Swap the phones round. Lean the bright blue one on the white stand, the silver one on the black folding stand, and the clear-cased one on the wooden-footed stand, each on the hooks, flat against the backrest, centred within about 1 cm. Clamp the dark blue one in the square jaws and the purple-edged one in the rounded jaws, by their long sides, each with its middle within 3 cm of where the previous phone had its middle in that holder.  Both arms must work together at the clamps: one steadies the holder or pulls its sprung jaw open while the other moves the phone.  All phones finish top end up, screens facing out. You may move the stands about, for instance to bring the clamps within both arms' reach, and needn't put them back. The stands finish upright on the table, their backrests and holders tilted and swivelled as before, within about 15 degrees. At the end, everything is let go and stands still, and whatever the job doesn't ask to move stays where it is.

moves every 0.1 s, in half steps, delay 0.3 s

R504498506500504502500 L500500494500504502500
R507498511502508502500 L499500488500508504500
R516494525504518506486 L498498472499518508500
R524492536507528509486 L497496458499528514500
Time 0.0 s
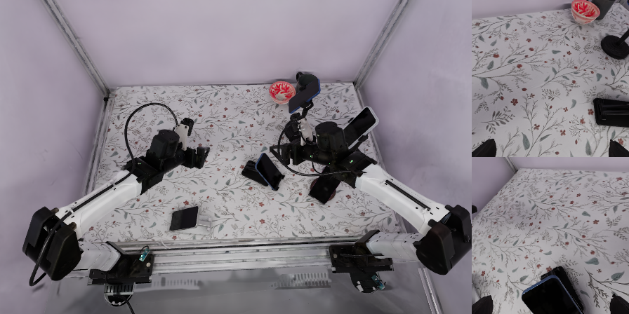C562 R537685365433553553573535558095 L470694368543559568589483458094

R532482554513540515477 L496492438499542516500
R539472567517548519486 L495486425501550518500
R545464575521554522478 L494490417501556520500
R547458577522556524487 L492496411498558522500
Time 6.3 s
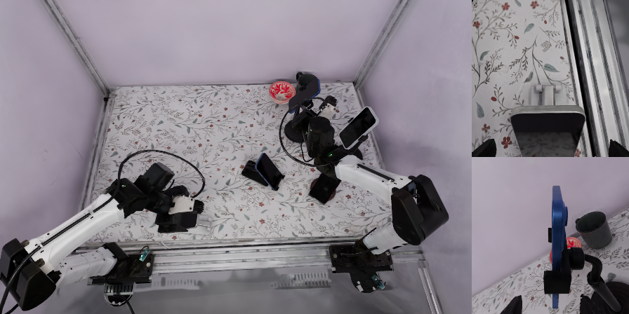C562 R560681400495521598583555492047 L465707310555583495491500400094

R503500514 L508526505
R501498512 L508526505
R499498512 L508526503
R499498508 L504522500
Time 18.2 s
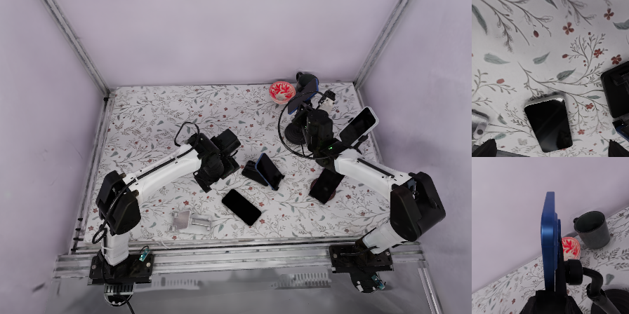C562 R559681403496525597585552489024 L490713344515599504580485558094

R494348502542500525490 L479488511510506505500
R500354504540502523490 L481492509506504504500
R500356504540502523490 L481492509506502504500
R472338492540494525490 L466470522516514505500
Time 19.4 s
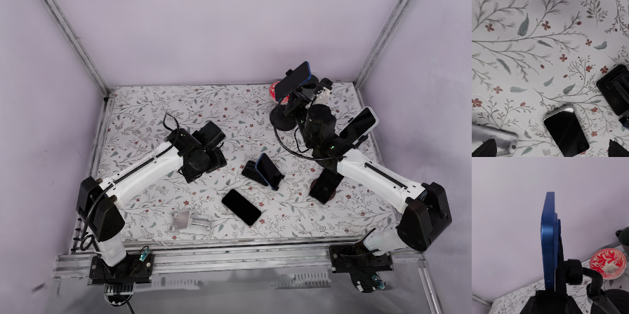C562 R545658397481511598580559509024 L479703349513597518591481538094

R400476471510472507490 L470452534528530502500
R402484475510474507490 L474452534528530502500
R398492475508472507490 L473450536530530502500
R394496472506472506490 L473450536530532502500
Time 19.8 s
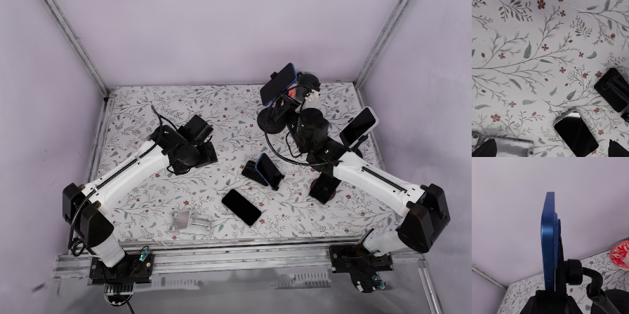C562 R534654390471510595578559518024 L472696353514595527595479524094

R400496473506474506490 L476452534530530502500
R398492469508472507490 L478448534530530502500
R396488467508472507490 L480446533532530502500
R400488469508474507490 L482450533530530500500
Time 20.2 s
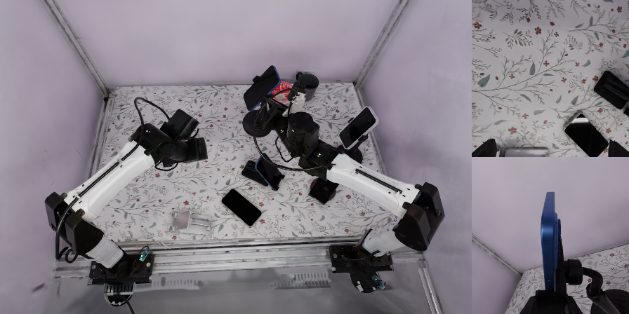C562 R521652385460509591576559528024 L466688356517592536597479509094

R398492465508472507490 L480448531532530500500
R396496463507472509490 L482446533532532500500
R402500463507472509490 L488446531530532498500
R399504461507472509490 L490444529532532498500
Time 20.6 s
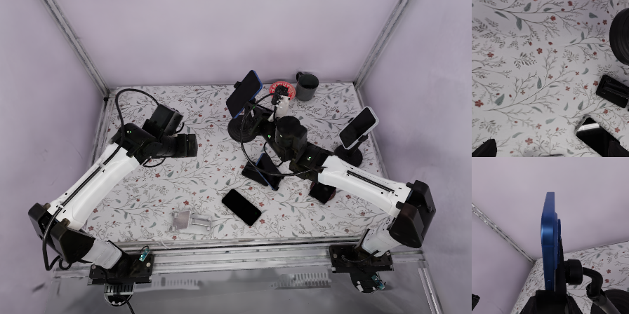C562 R509651379449509586572559537024 L460681359520587545598481494094

R397506459507472509490 L490442527532534498500
R403504461509472511490 L492444526532532498500
R401506459509472511490 L492440528532534498500
R401510457509472513490 L492438528534534498500
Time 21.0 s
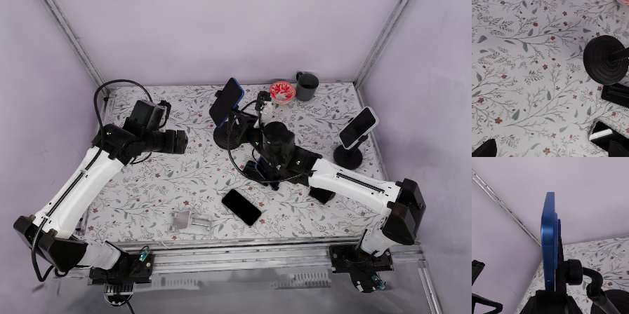C562 R497653372439510579568558545024 L453674361523582553597485481094

R408504463511474515490 L496444526532532498500
R412506464511476519490 L496440524534532498500
R416506464513476519490 L496438522536534499500
R434502475513482521490 L500446522532530498500
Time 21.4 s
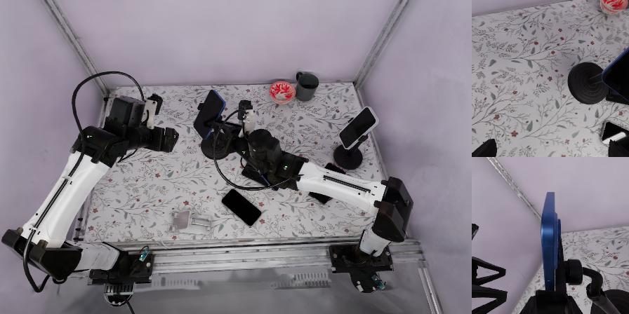C562 R487657366432513572565557551024 L448667363527576559595490469094

R447500482512486523490 L507454521528526496500
R463498491510490523490 L519470519518522495500
R472500498511494521490 L523480518513516493500
R476526500507494515490 L523486518509512493500
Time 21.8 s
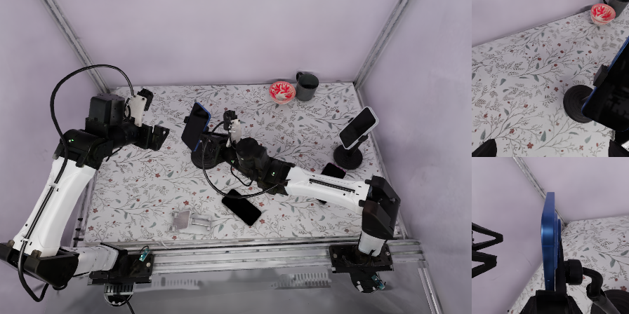C562 R477665360425515564560556557024 L443659364532568566591498458094

R478552500504494506490 L521486518509510493500
R480560501502494502490 L521486520509508493500
R482570499498494498490 L519486519509506493500
R484568499498496498490 L517488517507506492500
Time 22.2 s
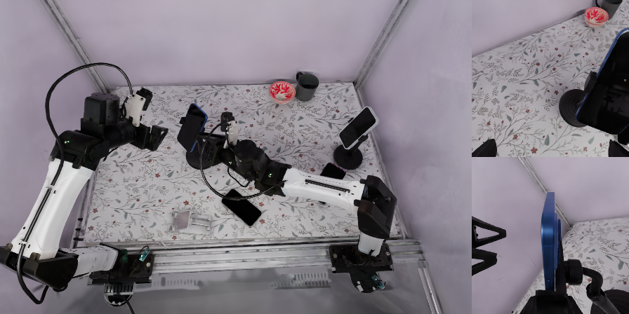C562 R475665360424511564557557559024 L443658364535566567588500453094

R486564499498496498490 L513494515504504494500
R488562497498496498490 L509500511
R488562497498496496490 L503504508
R488560497 L500504502
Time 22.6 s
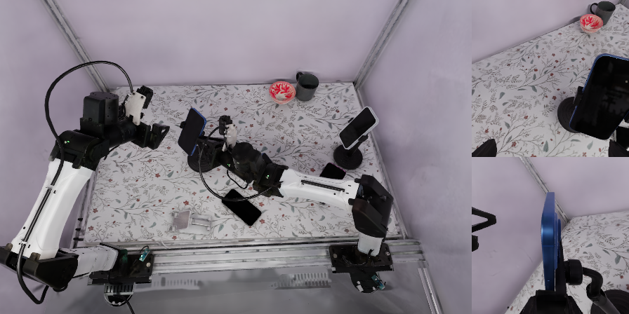C562 R474670360424515563559556558024 L445656365539562568587500451094

R488560497498496496490
R488562497498496496490 L498502498
R488564497496496496490
R488564497496496496490
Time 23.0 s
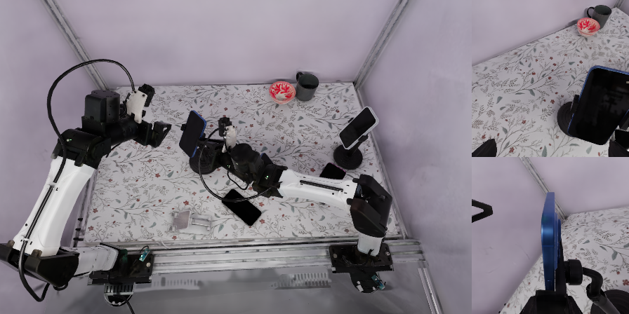C562 R474673360424517563560556558024 L446656367540561568586499450094

R490558497
R490552497
R490548497
R488544497
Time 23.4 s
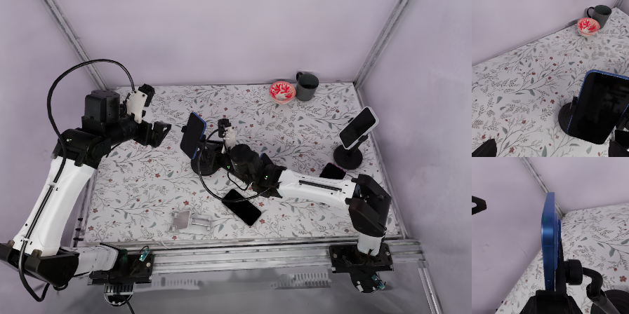C562 R474675360424519563561555557024 L446656367540561568586499450094

R488544497
R488538497
R490520497502496504490
R494498498504498506490
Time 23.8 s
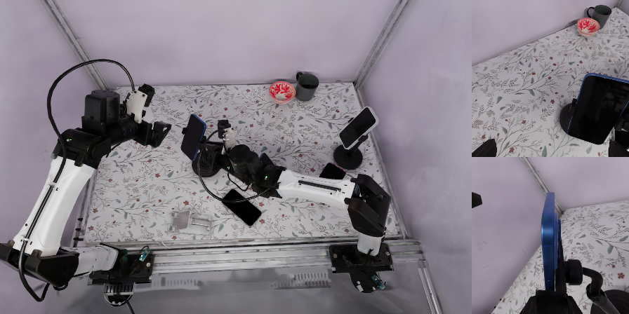C562 R474678360425521562562554557024 L446656367540561568586499450094

R496498498
R498496500
R498496500
R498496500
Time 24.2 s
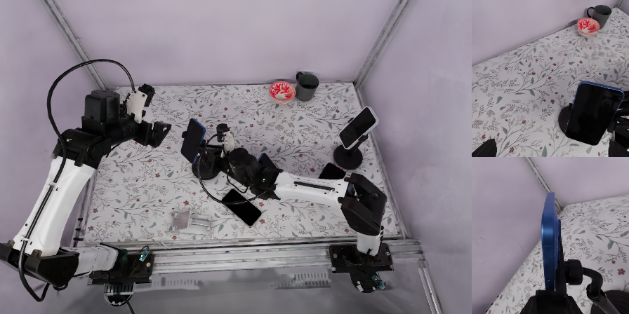C562 R473682359424521561561555557024 L446656367540561568586499450094

hold
hold
L510504499498504500500
L520506497498508502500
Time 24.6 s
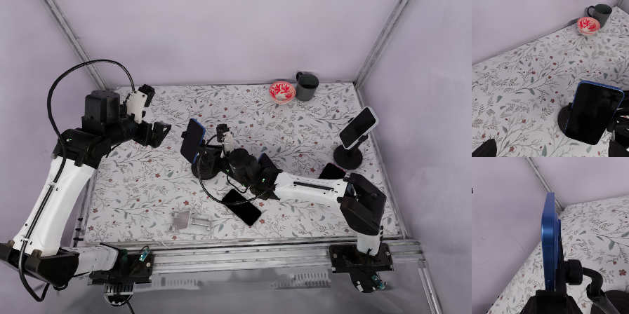C562 R473682360423520561561555558024 L446656366540562568586499450094

L547518493494518502500
L563524492490524501500
L565522493492524501500
L563514490494526502500
L555500490498524500500
L551494490498524498500
L547494489498522496500
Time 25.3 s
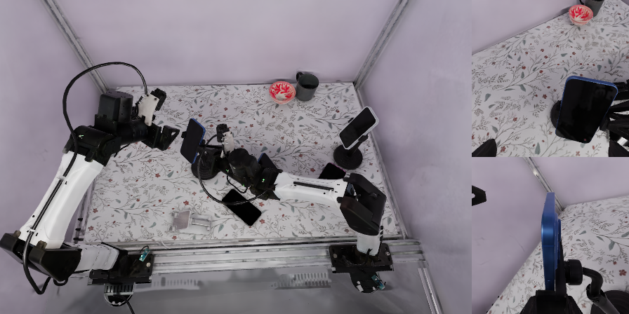C562 R473682359423520561561555558024 L452662366543567561583497444094

L541496491498520496500
L537494491500518498500
L537492491500516498500
L537490491500516498500
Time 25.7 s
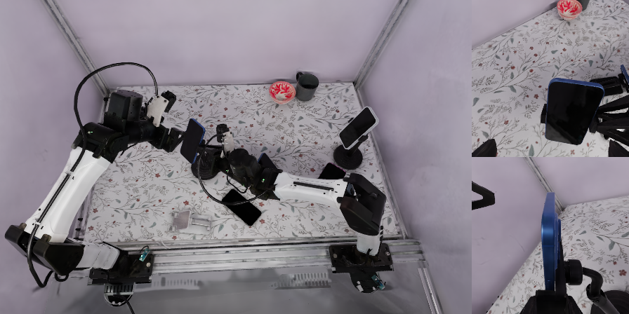C562 R473682359423520561561554558024 L457663365546569556579496439094

L535492490500516496500
L533492490500516496500
L527490492502514496500
L523490494502512496500
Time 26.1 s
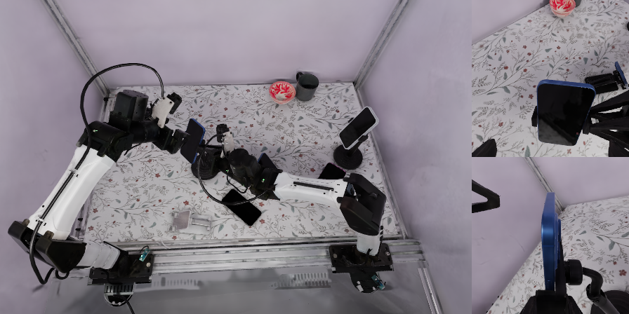C562 R473682359423520561561554558024 L460665365548570553577496436094

L520488495502510496500
L518488495502510496500
L518488495502510496500
L518488495502510496500
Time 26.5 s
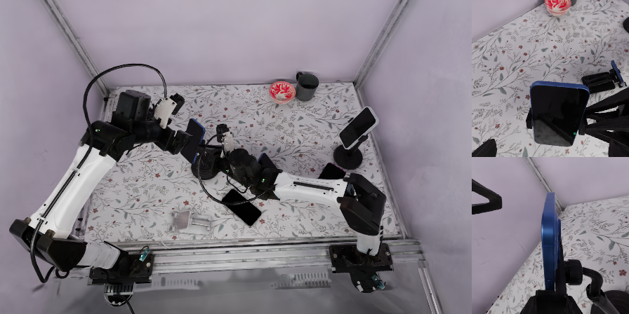C562 R473682359423520561561554558024 L461665364549570552575495434094

L516488497502508496500
L512490497502506498500
L506494498
hold
hold
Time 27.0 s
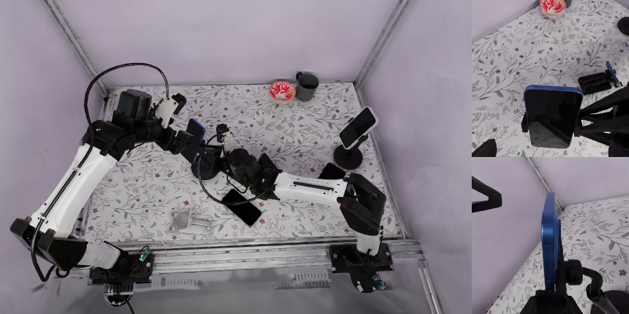C562 R473682359423520561561554558024 L463664364552569550573495432094

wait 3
L500506504
L503508508500502500500
L509518519498502498500
L514526527498504496500
L522532534
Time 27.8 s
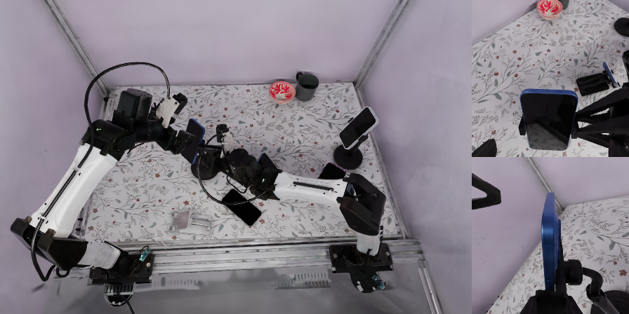C562 R473682359423520561561554558024 L464663364553569550572495431094

L528530534502504494500
L528530532504502496500
L518524523
L517524519
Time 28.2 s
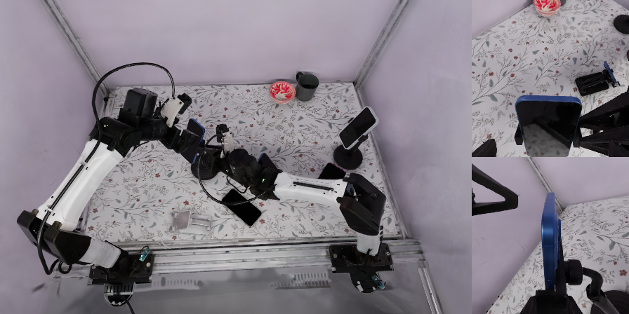C562 R473682359423520561561554558024 L466667366554570547571493430094

L515522515
L513524515
L513526515
L511526515
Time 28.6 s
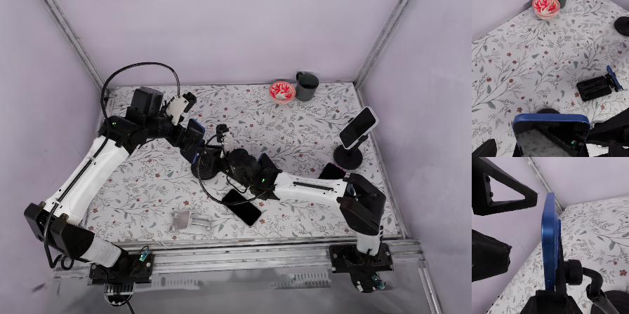C562 R473682359423520561561554558024 L469670369555569547570493429094

L511526515
L509526515
L505522512
L501518510
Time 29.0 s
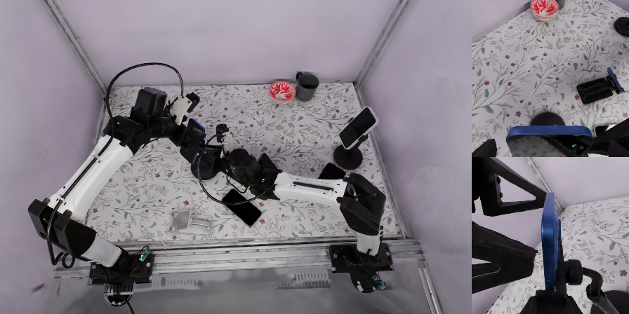C562 R473682359423520561560554558024 L471671371556568547569493428094

L499516508
L500514506
L498514506
L498512506
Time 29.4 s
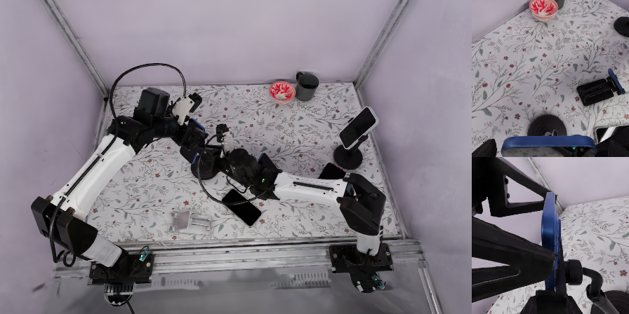C562 R473682359423520561560554558024 L472673372556568547568493427094

L498508506
L498502504
hold
hold
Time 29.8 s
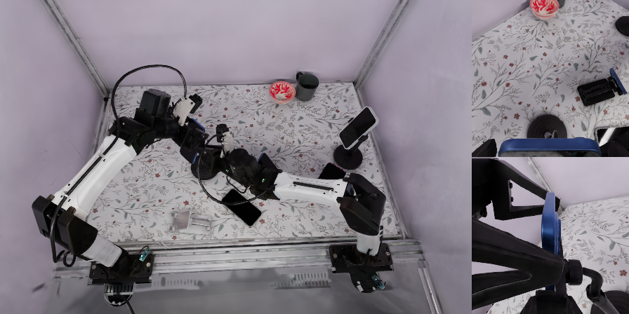C562 R473682359423520561561554558024 L472674372556568547569493428094

hold
hold
hold
L500500498500500500460
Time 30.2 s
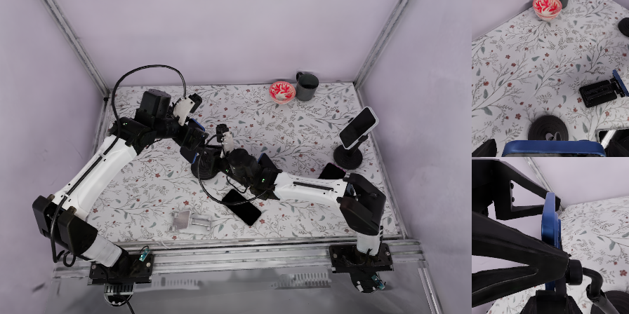C562 R473682359423520561561554558024 L472674373555568548570493429094

L500500498500500500460
L500500498500500500460
L498500500500500500460
L498500500500500500460
L498500500500500500460
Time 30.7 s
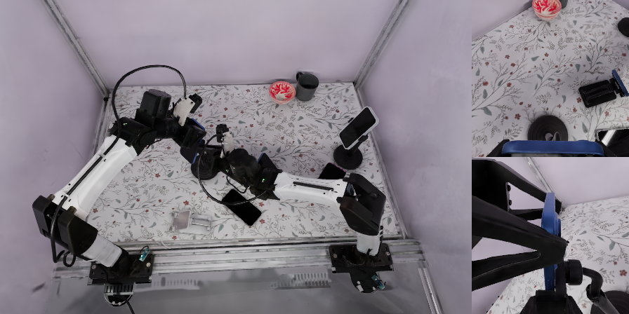C562 R473682359423520561561554558024 L472674373555568548570493429071

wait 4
R498500494 L494498506502498500490
R497500490498498500490 L489498511504496502490
R497500484498496500490 L476498522506492506490
R498500476498494500490 L468498532509488509490
R502502468498492500490 L461496537513486511490
R505502458498492498490 L453496545515482513490
R512502451496492498490 L450496549515482515490
R516502445496490498490 L446496550517480515490
R520502441496490498490 L444494552515486513490
R520502439496490498490 L440494556513492511490
R516502443496490498490 L438494556512504507490
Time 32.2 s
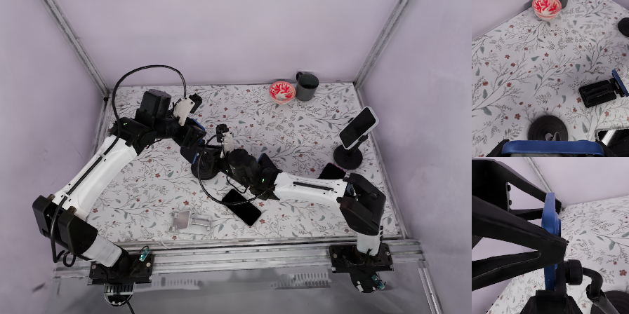C562 R473682359424520561561554558024 L472675372556568548570493429071

R512502447496490498490 L434496557508514505490
R508502450496488498490 L432498559506522502490
R508502450496488498490 L436498554504528502490
R505502452496488498490 L443500544504532500490
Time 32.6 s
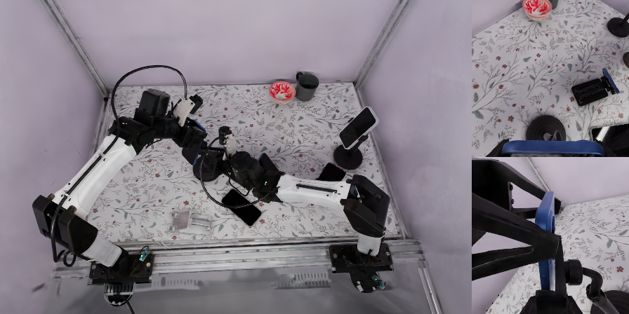C562 R475682358424520562561554557024 L473674371561567543565488425071

R503502456496488498490 L447502538504534498490
R499502464498488498490 L451502535506528498490
R492502473498490498490 L456504531506524498490
R485502485498490498490 L460504527508516501490
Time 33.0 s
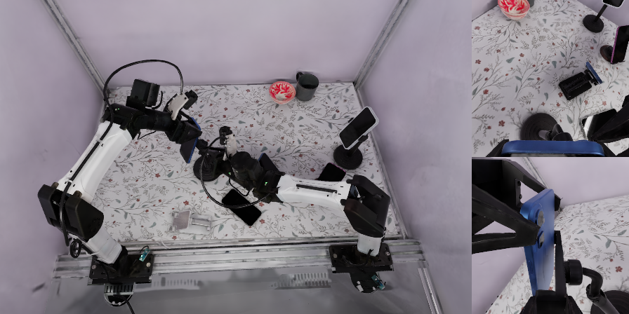C562 R475682358425520562562555557024 L471674372571565528552479417071

R476502496498490498490 L466504524508512501490
R472502506498492500490 L468502522508508501490
R467502512500492500490 L468502522506506500490
R475502512500494500490 L473502518504506500490
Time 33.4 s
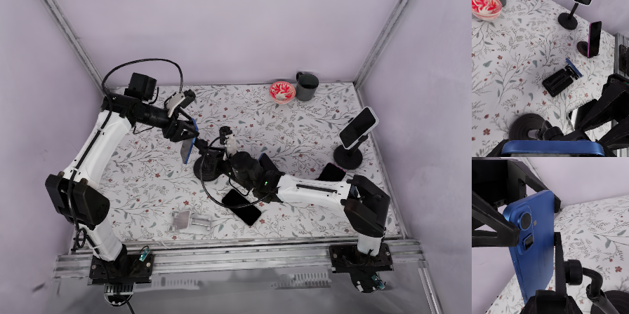C562 R475682358425520563562554557024 L470673371579560511535470411071

R483504511 L477502512500508498490
R489502507500496500490 L490498499496510496490
R496502506 L499496486492512493490
R494502502 L503494482492510493490
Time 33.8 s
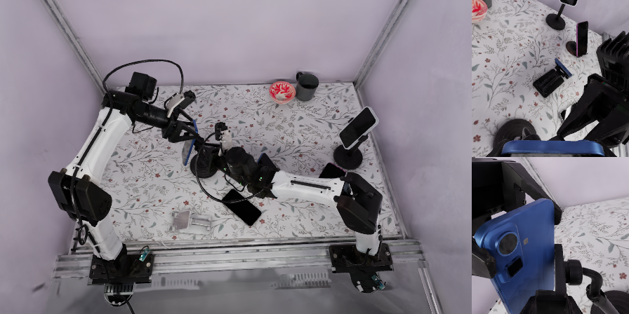C562 R471682362425520563562555557024 L471672369582557504527467409071

R494502502 L506492478490508493490
R494502500 L504484476493506491490
R494502500 L502482474493506491490
R494502500 L492474469493504491490
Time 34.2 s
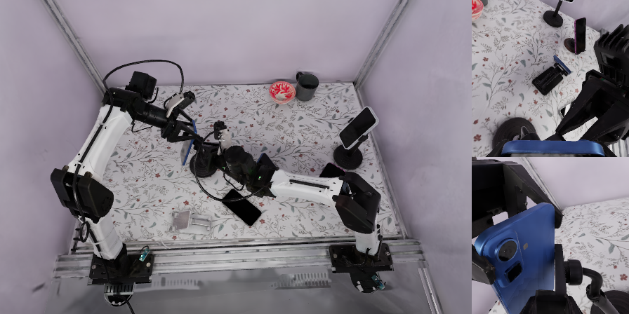C562 R471682362425521563562555557024 L470672369582557501524467409071

R494502500 L484470465493504491490
R494504498 L485468463493504491490
R496504498 L483462463495504492490
R500506500 L483456461497504490490
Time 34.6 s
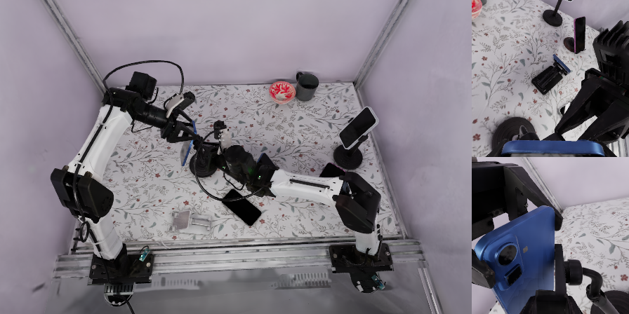C562 R471682362424520562561555557024 L470673368582557500524466409071

R500508502 L483454461499504490490
R502510502 L485452463499504490490
R504516502 L486454465499504490490
R504518502498504494490 L488454465499504490490
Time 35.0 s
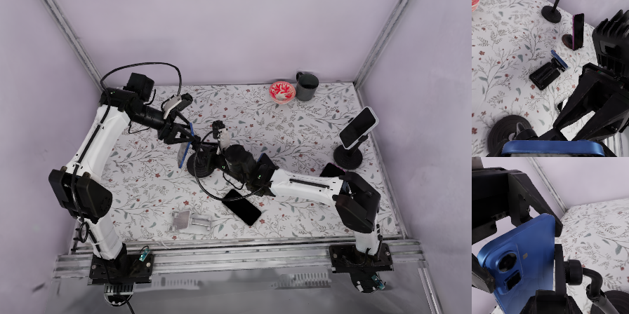C562 R469681361422519560559556559024 L468673366581558499524465410071

R504518502498504496490 L488452465499504488490
R504516502498504496490 L490450469501504488490
R506514502 L492450471501504488490
R506510502 L496452474501504488490
